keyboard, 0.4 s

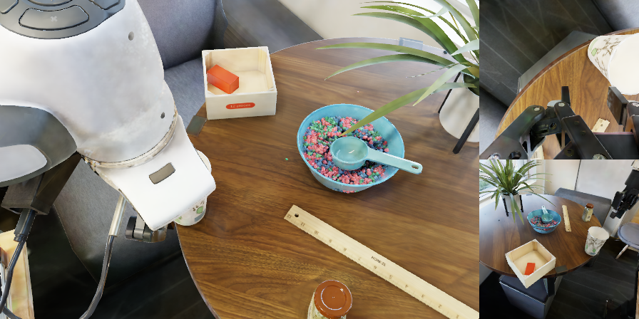R -87 472 285, 3 98 20, 16 -20 97, 44. Camera 639, 0 80 60, 100 0 0

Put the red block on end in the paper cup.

> d18 r1 w107 i1 e7 j9 x1
